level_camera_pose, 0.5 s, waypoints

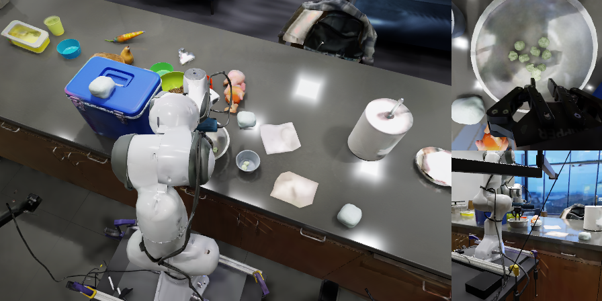R -108 1065 730, -2 100 0, -100 -2 3, 32. Camera 1141, 0 86 52, 100 0 0
R473766433498600500400498503032

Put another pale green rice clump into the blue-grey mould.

R474777431500600500400500503032
